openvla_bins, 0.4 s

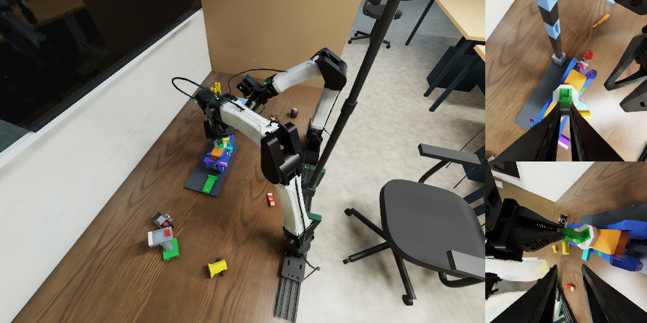R -31 -140 878, -56 82 -16, -8 13 99, 35. L -96 -108 850, -9 19 98, 97 -19 12, 13. Camera 782, 0 -62 -79

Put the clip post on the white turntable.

128 128 128 128 128 128 90 128 127 130 133 128 129 0
